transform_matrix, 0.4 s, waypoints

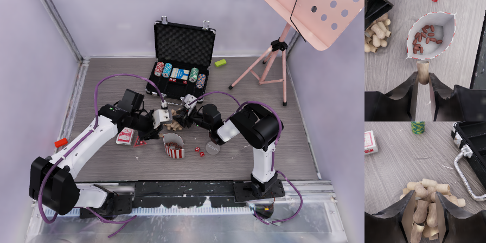R 354 -2 77, 56 81 -16, 82 -57 -1, 29. L 225 78 161, 2 -68 -73, -100 -6 3, 16. Camera -154 18 955, 47 -4 -88, -10 -99 0
right matrix: 0.097 0.820 0.564 0.354 0.123 -0.573 0.811 -0.002 0.988 -0.010 -0.156 0.077; gripper: 0.029
left matrix: 0.063 -0.998 0.024 0.225 -0.731 -0.062 -0.680 0.078 0.680 0.025 -0.733 0.161; gripper: 0.016

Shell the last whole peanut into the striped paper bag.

right matrix: 0.097 0.820 0.564 0.354 0.122 -0.573 0.811 -0.002 0.988 -0.010 -0.156 0.095
left matrix: 0.151 -0.983 0.107 0.296 -0.724 -0.183 -0.665 0.078 0.673 0.023 -0.739 0.151; gripper: 0.013
